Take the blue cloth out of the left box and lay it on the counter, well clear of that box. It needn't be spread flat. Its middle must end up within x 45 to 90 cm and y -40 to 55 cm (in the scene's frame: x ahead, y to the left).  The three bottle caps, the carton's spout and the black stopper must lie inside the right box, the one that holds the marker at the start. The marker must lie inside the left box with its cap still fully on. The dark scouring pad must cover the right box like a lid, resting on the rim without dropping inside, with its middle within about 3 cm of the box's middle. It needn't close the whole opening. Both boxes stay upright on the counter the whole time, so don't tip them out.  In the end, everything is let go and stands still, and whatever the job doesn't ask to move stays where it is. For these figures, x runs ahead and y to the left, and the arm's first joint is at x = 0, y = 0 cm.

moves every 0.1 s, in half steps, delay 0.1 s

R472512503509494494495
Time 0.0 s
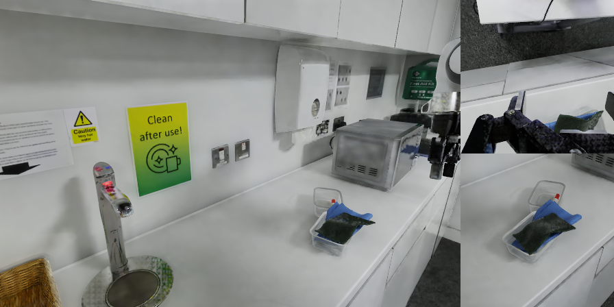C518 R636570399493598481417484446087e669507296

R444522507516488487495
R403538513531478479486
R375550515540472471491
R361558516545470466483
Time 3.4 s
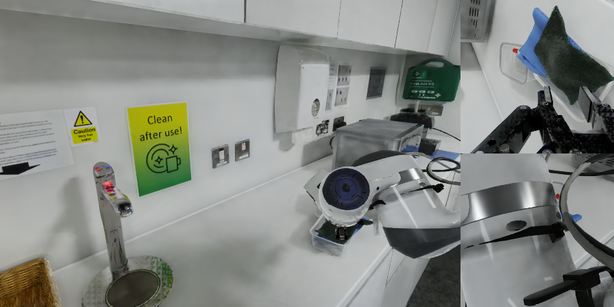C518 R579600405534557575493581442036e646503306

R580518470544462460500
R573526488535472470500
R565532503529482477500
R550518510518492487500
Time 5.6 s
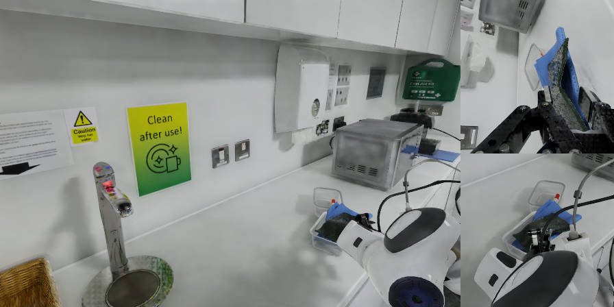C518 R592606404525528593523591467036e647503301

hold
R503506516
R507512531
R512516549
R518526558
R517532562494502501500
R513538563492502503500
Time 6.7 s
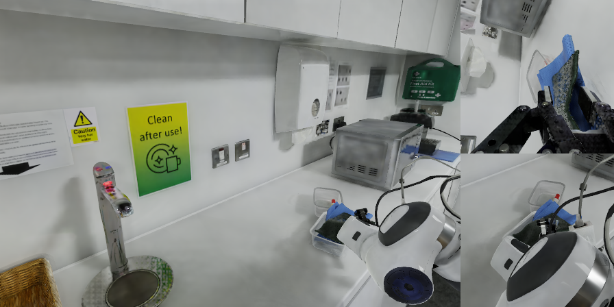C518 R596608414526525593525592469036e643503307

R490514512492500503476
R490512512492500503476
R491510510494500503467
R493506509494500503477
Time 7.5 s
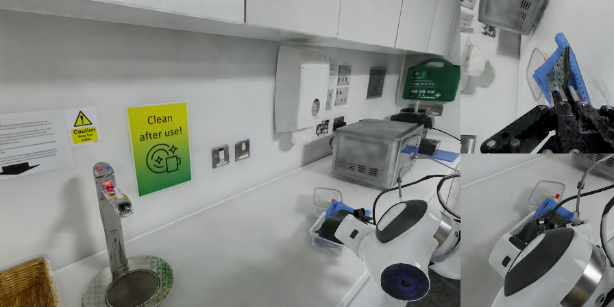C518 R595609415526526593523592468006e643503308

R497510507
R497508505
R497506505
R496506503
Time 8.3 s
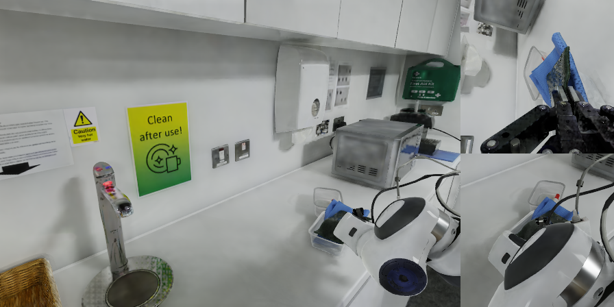C518 R595609416525528593522591466006e643503308

hold
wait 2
R501470496
R503438493
R503400491
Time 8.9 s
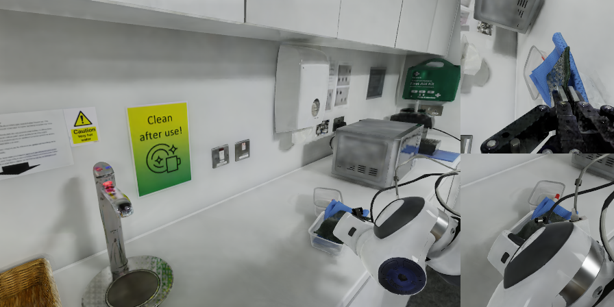C518 R595609416525529592524591465006e643503307

R502368489
R467374512501512508495
R435398535496522511495
R397442564488532514495
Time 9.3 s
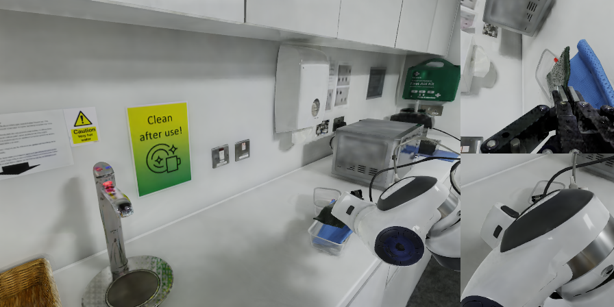C518 R592595418527531591522590463006e648503302

R377478588482542513495
R364510604478546512495
R354530610474550513495
R352546610472552513495
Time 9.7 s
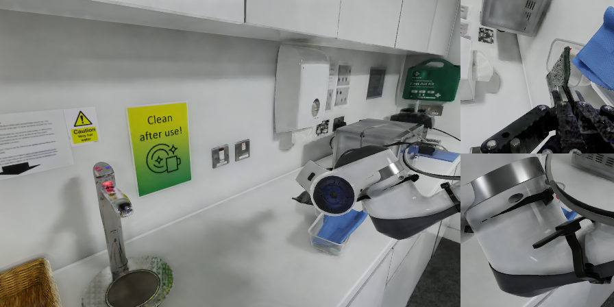C518 R576588429538539584509589455006e638503318

R354552606472554513495
R378568584477544510495
R401580562481534507495
R435590535489524504495
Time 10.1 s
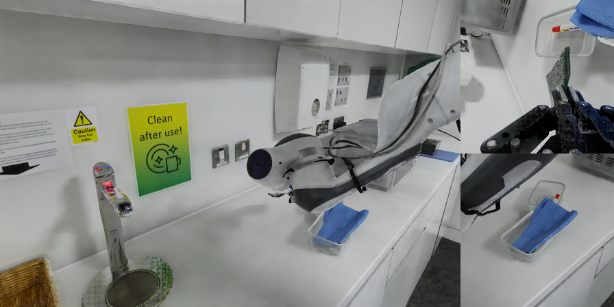C518 R558596447551551570493583445006e621513346

R461590519492516501495
R482584503498512500495
R493578497502510500495
R492548489506506499514
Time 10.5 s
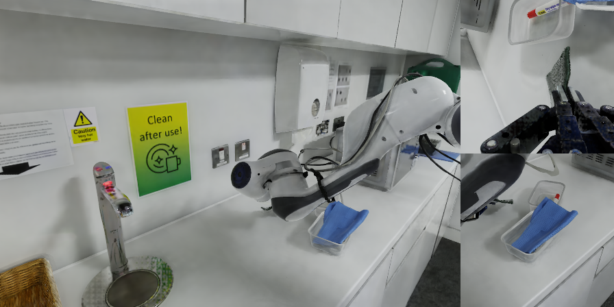C518 R555616453555556562489579439006e612525359

R485520484506504501506
R485520474504502501510
R485518470505502503500
R484516468507502503509
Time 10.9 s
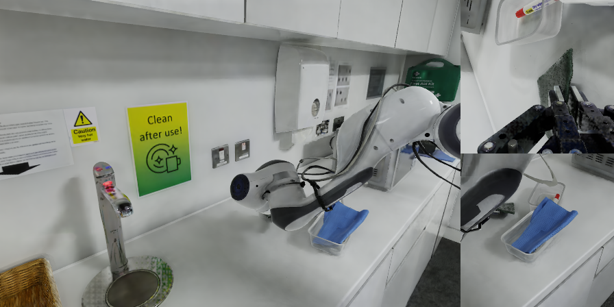C518 R555621453556555562489579439015e610527361

R486516466507502503506
R488514467509502503508
R491512469509502503500
R493506473509500503500
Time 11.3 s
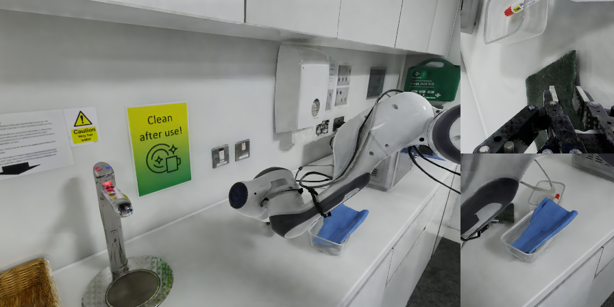C518 R554627450556556561489579439025e609529362

R494500475509500503500
R492492479507500503500
R494492477507500503500
R494492477507500503500
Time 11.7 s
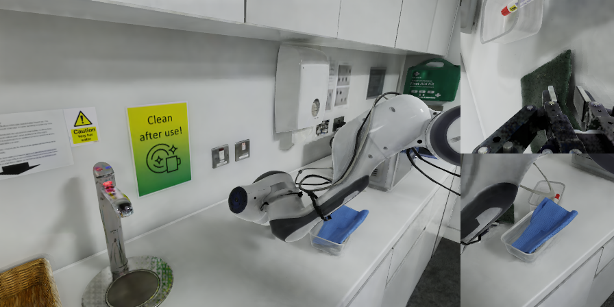C518 R554628450556555562489579440026e608530362

R494492477507500503500
R494492477507500503500
R494492477505502503500
R494494479
R497494480
R502494486
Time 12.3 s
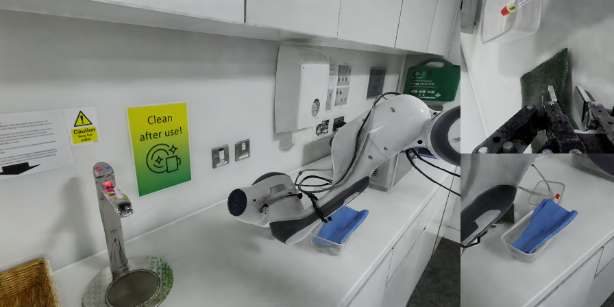C518 R553628449556554563488580442026e608530362

R505494491
R507494493
R507494493
R505494493
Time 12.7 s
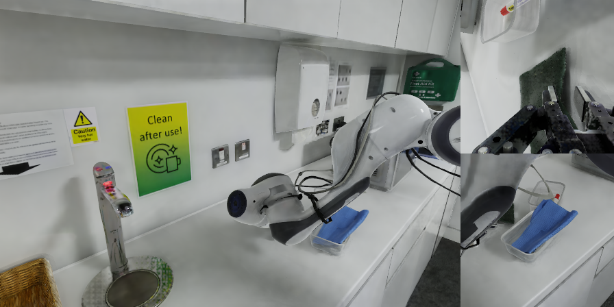C518 R553628448556554563488581442026e608529361

R505494495
R504494497
R502494500
R500494502
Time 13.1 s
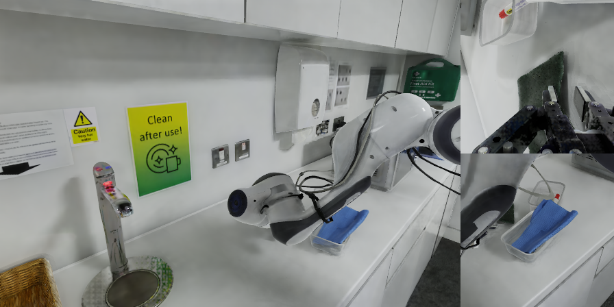C518 R554628447556554562487580442026e608529361

R498494502
R498496502
hold
hold
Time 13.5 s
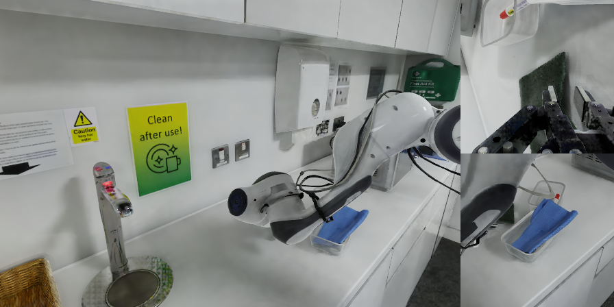C518 R554627447556554563487580442026e608529360

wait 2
R483492483
R465486463
R455466451
R452446447
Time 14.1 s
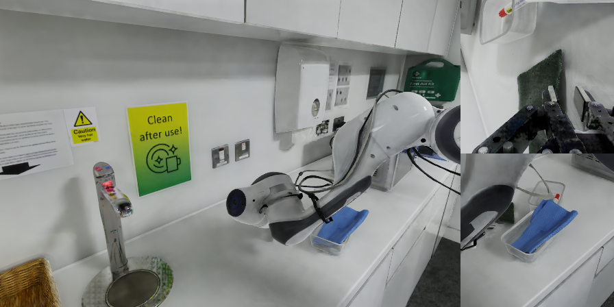C518 R551627445555555563487580441026e607528359

R467400461
R477364473
R503344483498504498500
R524338488494506503500
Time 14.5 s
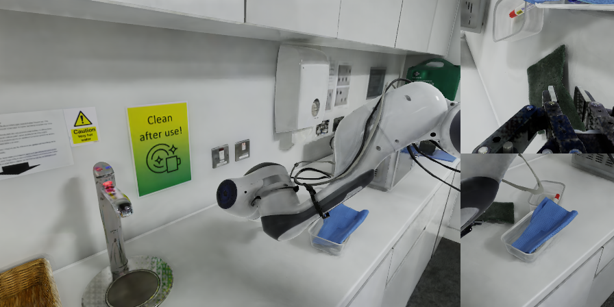C518 R545614439554555564487581442026e608524354

R555380489485520521500
R578420491476530537500
R605464494472538547506
R618490500469538556506
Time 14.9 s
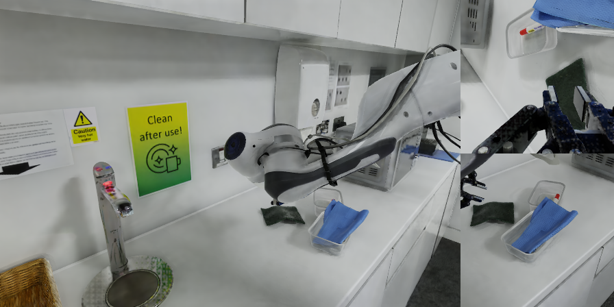C518 R552595437553566553470574440026e617515347

R626504499469540558506
R631508494471540558500
R631506492471540558500
R628506488474538559500
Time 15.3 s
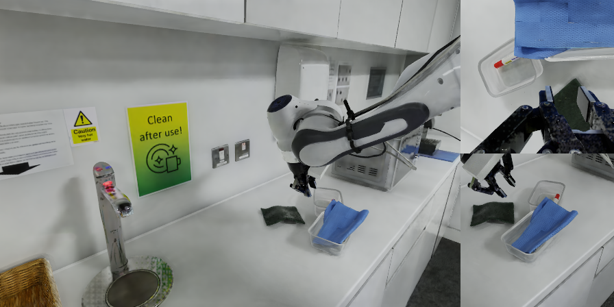C518 R572595438535590526432544441033e631507340

R626506487474538559505
R626506487474538559505
R623506485474538559505
R620508488474538559500
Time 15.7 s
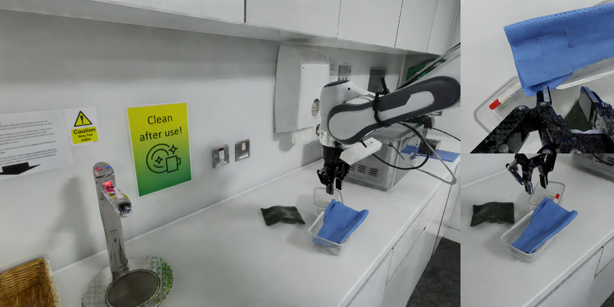C518 R588595438511599508412514454038e640503332

R618508488474538559500
R614510491473538557500
R612510491471538558500
R609508487469538558500
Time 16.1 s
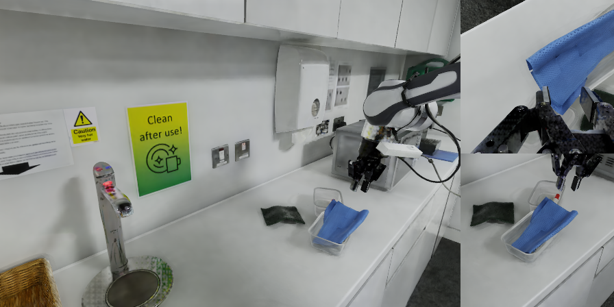C518 R608595438478598497405478476040e646502327

R587526485472528549505
R565544487476520539505
R527542489484508523500
R501534492488498510500
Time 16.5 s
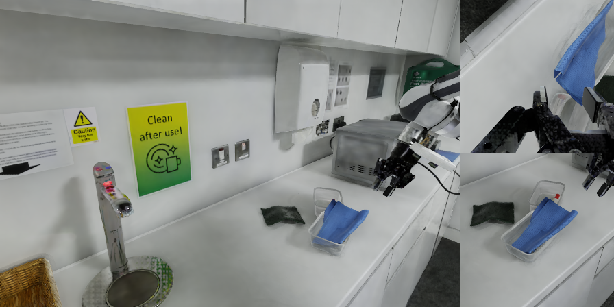C518 R624598438453588493412453497045e650502328

R488518492490494504500
R486508492494492501500
R487504494494492501500
R487504494494492501500
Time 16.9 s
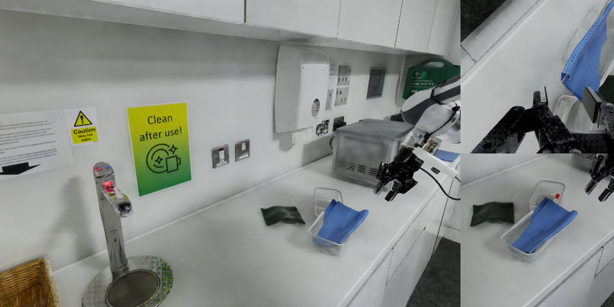C518 R624601437451587492413451500045e650502330

R489502496496494501500
R494502501
R501500504
R505500505
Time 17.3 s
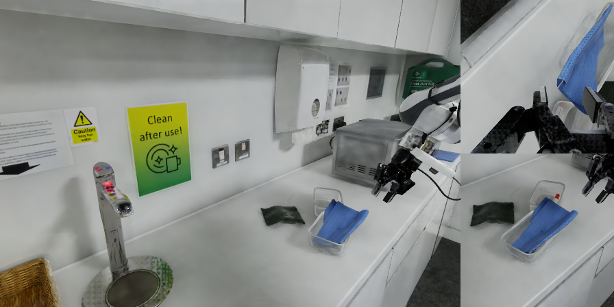C518 R622601436451586489413450498045e650502330

R505500505
R505500503
hold
hold
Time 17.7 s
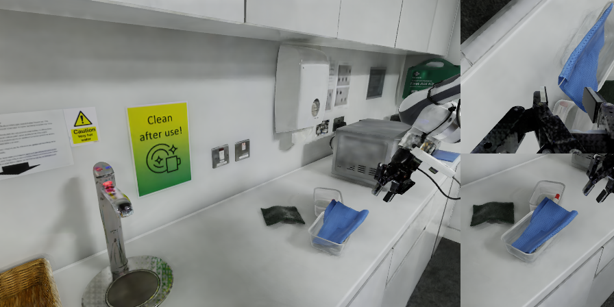C518 R623601437451586489413450498045e650503332

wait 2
R497504496493502521500
R493508495487506541500
R495514497481508558500
R500520502480510564500
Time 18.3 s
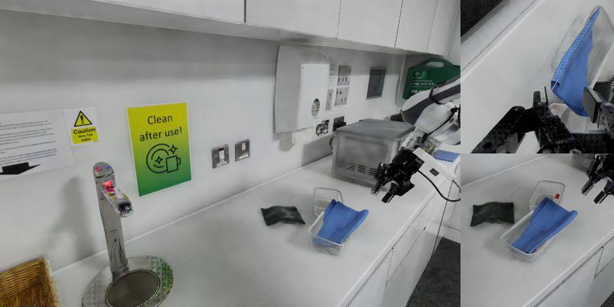C518 R621601435441579486420440501045e651503334

R495534505485508553500
R485546505488506539500
R483538505493502521500
R487522504495502509500
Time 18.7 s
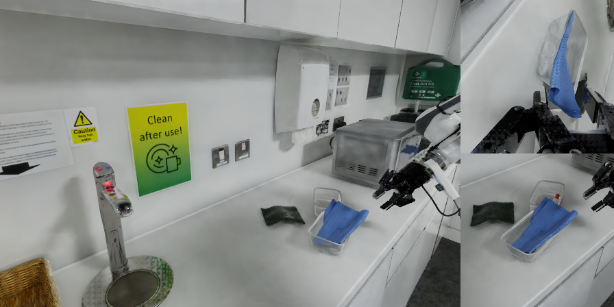C518 R620606434421559483439422509045e653506343

R493506505
R497496505
R496494503
R496498501
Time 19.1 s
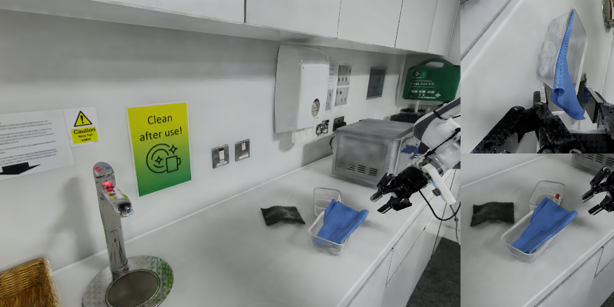C518 R619607435420557483441420510045e653507347

hold
hold
hold
hold
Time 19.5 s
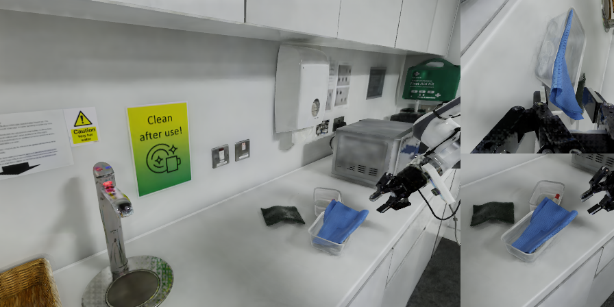C518 R619607435420557483441420510045e653507347

hold
hold
hold
hold
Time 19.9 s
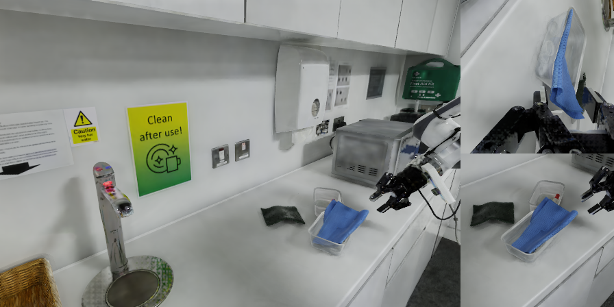C518 R619607435420557483441420511045e653507347

R485510494
R472520491
R460532489
R454540490
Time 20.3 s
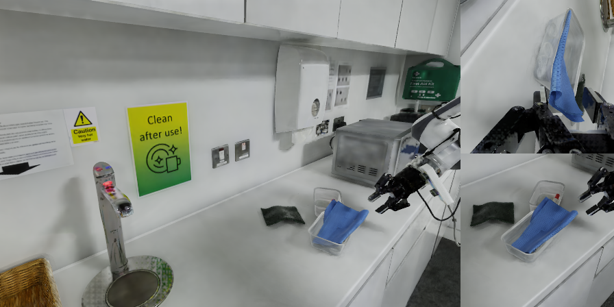C518 R617608434419556482442420512045e652507347

R452544492
R452546492
R467536496
R480526499
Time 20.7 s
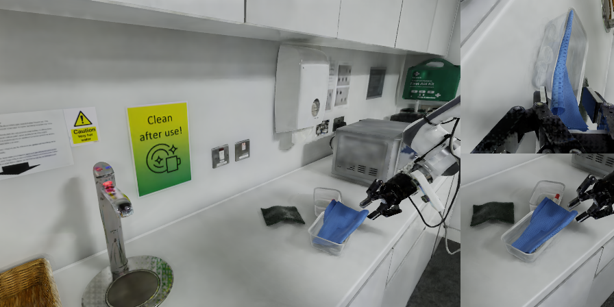C518 R610613432419556482442420513045e651507347

R492518503506500499500
R501514506506500499500
R505514507506498499486
R509516507506498499486
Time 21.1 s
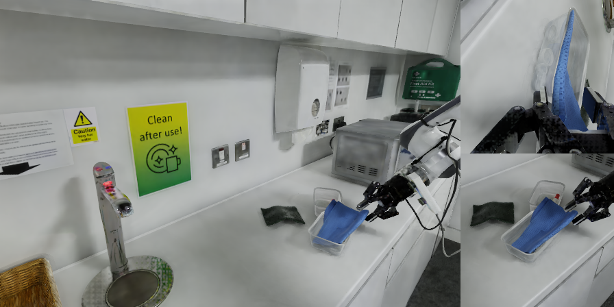C518 R608614432419556482442420513042e650507347

R509516507506498499473
R509516507506498499482
R509514507506498499470
R509514507506498499477
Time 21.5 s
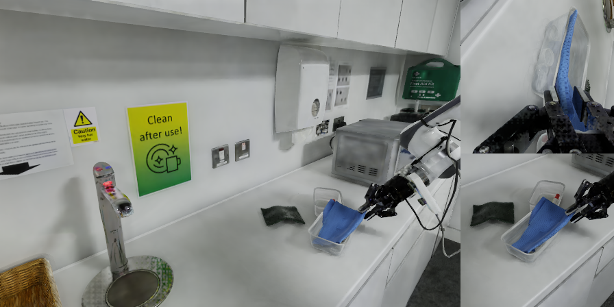C518 R608614432419556482442420513019e650507347

R507512505506500497487
R505508503504500497492
R500504502502500498492
R498502498502498500492
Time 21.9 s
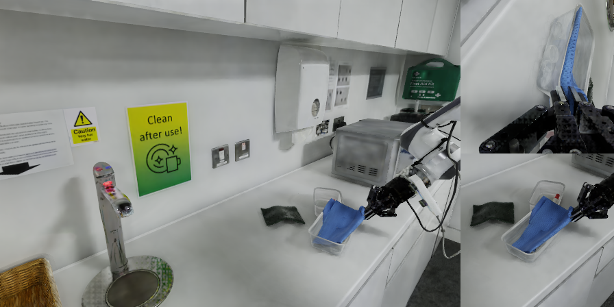C518 R609615433419557483441420511009e650507348

hold
hold
hold
hold
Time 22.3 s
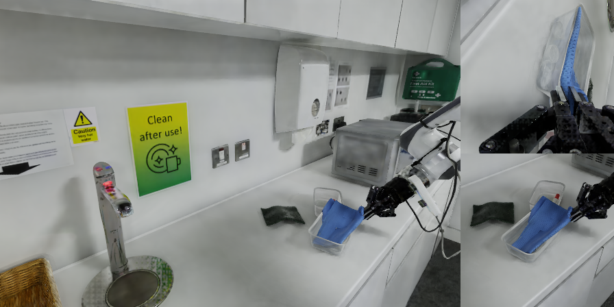C518 R609616433419557483441420510009e650507348

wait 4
R498464500
R496430501
R492386499
R489352498
R487334494
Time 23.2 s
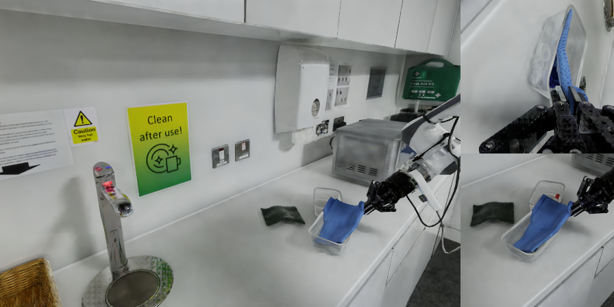C518 R608609434419557484441420509009e651506344

R488330492
R488334490494500499492
R488338490492500499492
R463354474494496499492
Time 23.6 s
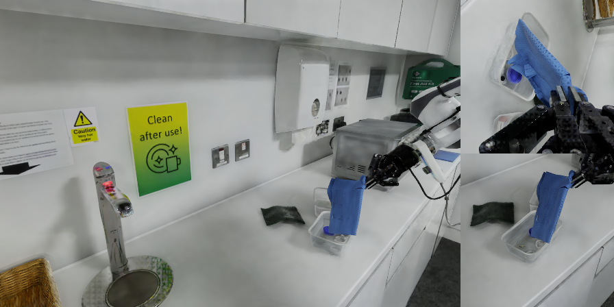C518 R606583434419557486441419509009e651503332

R440368459494492501492
R399412432496488501492
R368448413498484502492
R347476398499484504492
